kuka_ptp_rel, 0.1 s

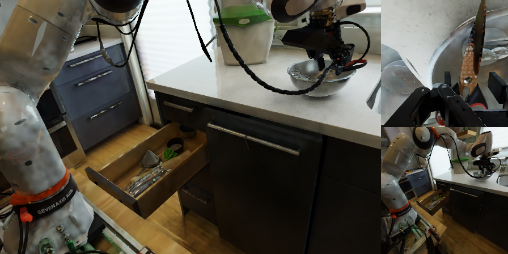R joints -12 45 -24 -71 29 133 -25, 746 -385 91, 37 -10 -93, 31 95 2, 53. Camera -72 -589 399, 59 62 -52, 65 -75 -14

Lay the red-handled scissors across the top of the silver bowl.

PTP_REL {A1 0.00, A2 -0.15, A3 -0.01, A4 0.02, A5 -0.10, A6 -0.15, A7 0.07}
GRIP(53.0)
